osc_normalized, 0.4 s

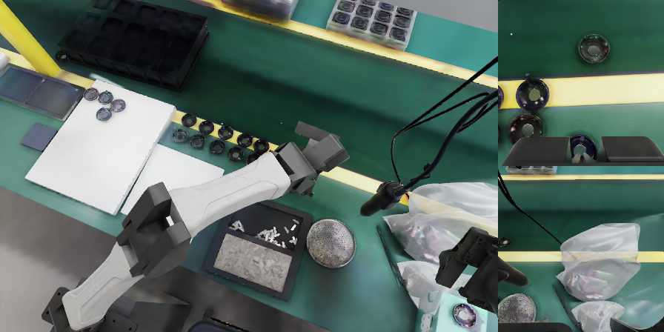R 340 -303 227, 74 1 -67, 1 -100 0, 73. L 450 -2 24, 48 0 -88, -4 -100 -2, 3. Camera 151 -3 762, 38 16 -91, 38 -93 0

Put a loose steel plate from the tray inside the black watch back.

[0.000, 0.000, 0.000, 0.000, 0.000, 0.000, -0.99, -0.002, 0.000, -0.002, 0.000, 0.000, 0.000, 1.00]
